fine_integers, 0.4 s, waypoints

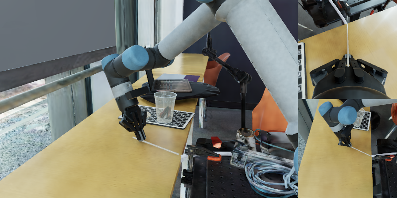R 540 -201 24, -43 20 -88, 41 91 0, 6. Camera 304 584 415, 24 -92 -30, -97 -25 0
54004,-20127,2401,-5621,-25914,-1403,568

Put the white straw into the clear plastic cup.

54874,-26338,15486,-8925,-27047,1324,0
